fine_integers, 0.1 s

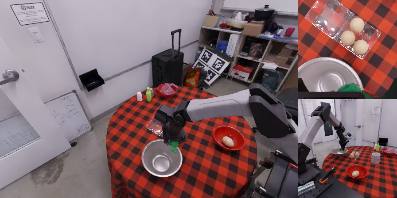R 477 136 127, 31 -22 -93, -63 -78 -2, 52. Camera 227 494 761, 58 -51 -63, -69 -72 -5
47726,13575,12722,28090,-9996,5618,5164

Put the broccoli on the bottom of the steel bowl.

48615,17395,11200,29413,-5893,5442,4784
